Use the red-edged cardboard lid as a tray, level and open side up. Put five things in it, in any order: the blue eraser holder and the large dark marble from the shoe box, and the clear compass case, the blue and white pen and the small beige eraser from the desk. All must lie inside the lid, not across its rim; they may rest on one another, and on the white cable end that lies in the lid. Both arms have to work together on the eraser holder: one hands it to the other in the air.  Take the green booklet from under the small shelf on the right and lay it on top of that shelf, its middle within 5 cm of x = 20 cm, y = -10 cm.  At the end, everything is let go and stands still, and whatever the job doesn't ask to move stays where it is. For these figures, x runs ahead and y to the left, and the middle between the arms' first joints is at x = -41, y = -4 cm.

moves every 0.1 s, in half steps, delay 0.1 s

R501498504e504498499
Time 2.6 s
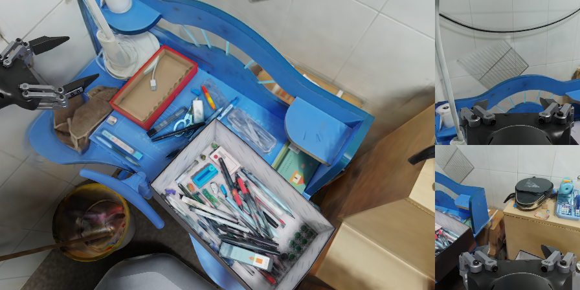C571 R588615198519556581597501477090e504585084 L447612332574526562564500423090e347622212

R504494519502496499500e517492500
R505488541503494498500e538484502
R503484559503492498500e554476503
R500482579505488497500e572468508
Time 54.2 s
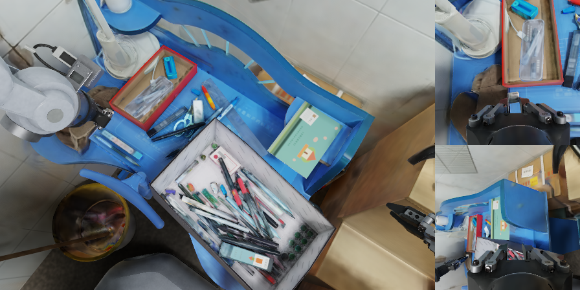C571 R569631270457569558556571457026e572523163 L433678334499594535581522445019e394525305

L500500497
hold
hold
L517488496499506508490
L533476491498512518490
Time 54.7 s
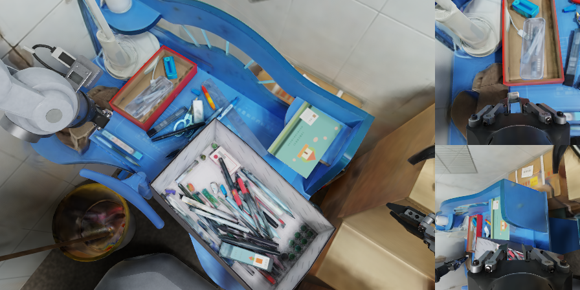C571 R569631270457569558556571457026e572523163 L433677332496594534580523444019e395525305

L553478519495512506490
L551490540489506495490
L534494552491500494490
L536502536490490497490e503522510
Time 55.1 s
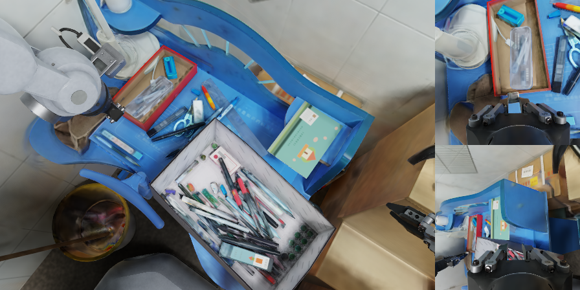C571 R569631270457569558556571457026e572523163 L443674337497596528576521438019e401524305

L531510522490482503490e514532517
L529512516491484501490
L514514510497494500490
L501518502
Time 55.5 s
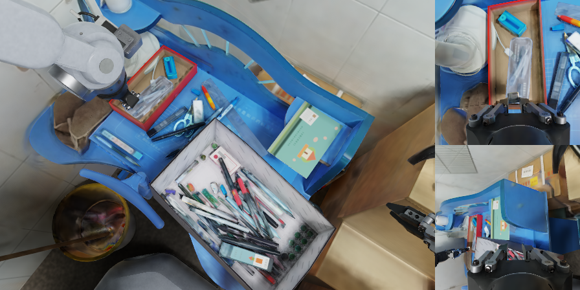C571 R569631270457569558556571457026e572523163 L447676340494597522581518444019e403528307

L497518495
L498514497e486522508
L500514500e484524509
L502516499
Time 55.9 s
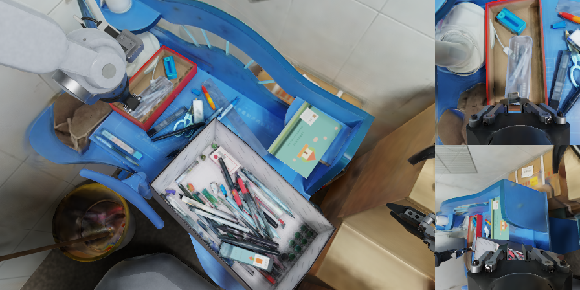C571 R569631270457569558556571457026e572523163 L447680339494597522581518444019e402531308

L500514500
L500508503
L501504502500500500514
L502502503500500500509e492510503
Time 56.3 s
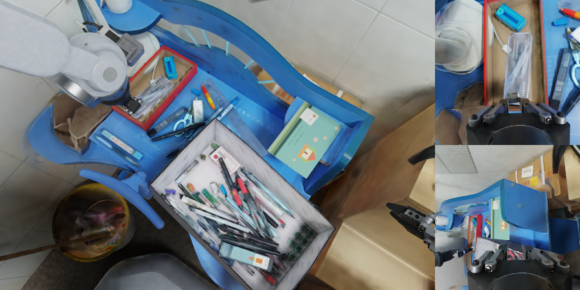C571 R569631270457569558556571457026e572523163 L447682339494597522581518444021e402533309

L503500500500500500506e491508501
hold
hold
hold
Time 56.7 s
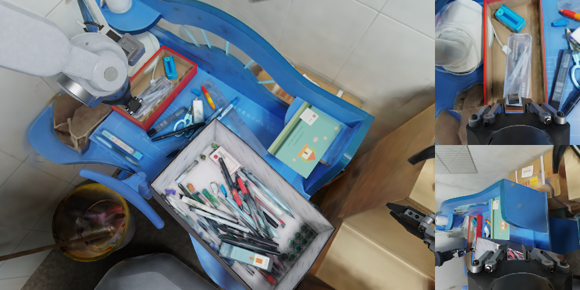C571 R569631270457569558556571457026e572523163 L447682339494597522581518444028e402534309

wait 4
L512486503501502502500
L525470504
L554468513503504500500
L568476520504506499500
L567484518503508498500e525514507
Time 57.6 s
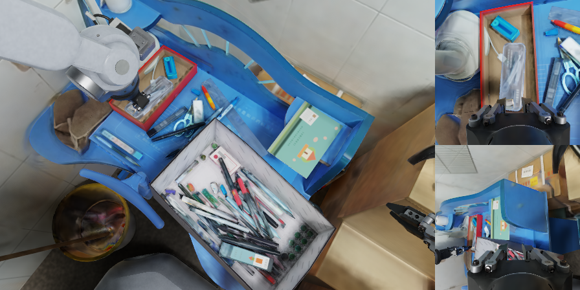C571 R569631270457569558556571457026e572523163 L456676341493597523579519442028e405533309

L565490512502506496500e515522507
L571496510503504493500
L575498508503506493500
L573500506503506490493
